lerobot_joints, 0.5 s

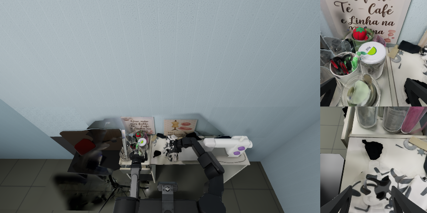R joints -49 21 48 -61 -43 66 41, 485 -39 131, -1 72 -70, 100 2 0, 56. L joints -2 -5 2 113 6 1 -43, 439 234 168, 93 1 -38, 2 -100 2, 99. Camera -42 7 1292, 67 4 -74, 2 -100 -3
{"right_j1.pos": -48.9, "right_j2.pos": 21.4, "right_j3.pos": 48.5, "right_j4.pos": -60.7, "right_j5.pos": -42.9, "right_j6.pos": 65.6, "right_j7.pos": 40.5, "right_grip.pos": 56, "left_j1.pos": -2.1, "left_j2.pos": -4.7, "left_j3.pos": 2.0, "left_j4.pos": 112.8, "left_j5.pos": 5.9, "left_j6.pos": 0.9, "left_j7.pos": -42.9, "left_grip.pos": 99}

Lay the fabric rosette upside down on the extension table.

{"right_j1.pos": -48.4, "right_j2.pos": 13.4, "right_j3.pos": 46.8, "right_j4.pos": -48.7, "right_j5.pos": -18.9, "right_j6.pos": 71.7, "right_j7.pos": 10.0, "right_grip.pos": 65, "left_j1.pos": -2.1, "left_j2.pos": -4.7, "left_j3.pos": 2.0, "left_j4.pos": 112.8, "left_j5.pos": 5.9, "left_j6.pos": 0.9, "left_j7.pos": -42.9, "left_grip.pos": 99}
